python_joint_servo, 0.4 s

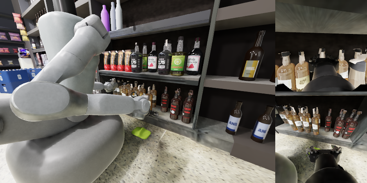R joints -107 76 56 114 8 -14 -32, 300 -342 127, 78 20 -59, 27 -96 3, 97. L joints 46 -69 -5 -72 -24 -13 -6, 703 178 245, 98 -18 1, -18 -98 0, 29. Camera -320 -655 517, 79 54 -29, 56 -83 0
right.servo_j([-1.874, 1.328, 0.979, 1.996, 0.142, -0.249, -0.558])
right.gripper.move(0.097)
left.servo_j([0.795, -1.198, -0.091, -1.264, -0.425, -0.220, -0.108])
left.gripper.move(0.029)

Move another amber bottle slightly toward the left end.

left.servo_j([0.761, -1.176, -0.109, -1.222, -0.463, -0.210, -0.058])
left.gripper.move(0.000)
